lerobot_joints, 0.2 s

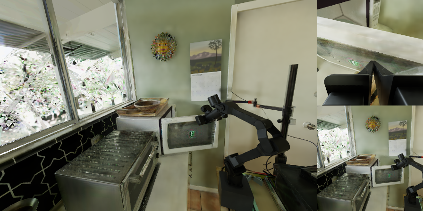R joints -51 50 60 -49 -4 -3, 175 -202 267, 54 -57 -62, -73 -69 0, 0. Camera 150 659 597, 37 -90 -22, -93 -36 -7
{"j1.pos": -51.5, "j2.pos": 49.7, "j3.pos": 60.1, "j4.pos": -48.7, "j5.pos": -3.9, "j6.pos": -3.2, "grip.pos": 0}

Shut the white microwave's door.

{"j1.pos": -53.5, "j2.pos": 51.4, "j3.pos": 60.5, "j4.pos": -47.1, "j5.pos": -6.5, "j6.pos": -5.3, "grip.pos": 0}
